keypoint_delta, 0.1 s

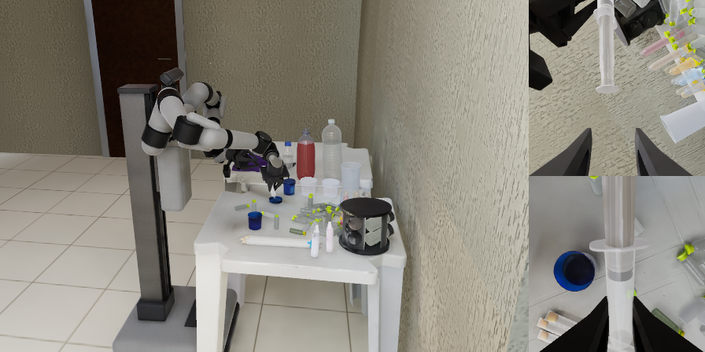R 29 664 1679, -10 92 37, 96 -1 27, 17. L -35 608 1833, 85 12 -51, 17 86 48, 32. Camera 832, 0 34 94, 100 0 0

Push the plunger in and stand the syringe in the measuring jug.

R505500503503498505492499502 L498501499501499500497491496
